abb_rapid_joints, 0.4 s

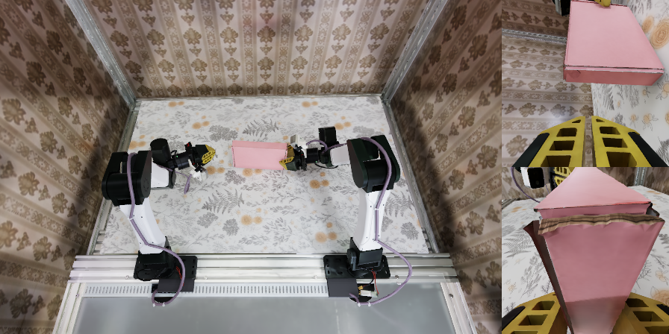R joints 9 121 59 13 -70 -44, 384 -89 59, 8 96 -26, 99 -10 -8, 29. L joints 3 111 38 56 68 98, 386 171 108, 41 -90 -13, -19 5 -98, 0. Camera -169 0 946, 50 3 -86, 0 -100 -3
T_ROB_R: MoveAbsJ [8.6,121.3,58.8,13.5,-70.1,-43.6], vmax, fine, tool0;
T_ROB_R: g_MoveTo 29.2;
T_ROB_L: MoveAbsJ [3.0,111.4,38.1,55.7,67.5,97.8], vmax, fine, tool0;
T_ROB_L: g_MoveTo 0.0;

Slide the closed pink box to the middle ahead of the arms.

T_ROB_R: MoveAbsJ [8.6,119.0,59.6,10.5,-70.1,-43.6], vmax, fine, tool0;
T_ROB_R: g_MoveTo 28.2;
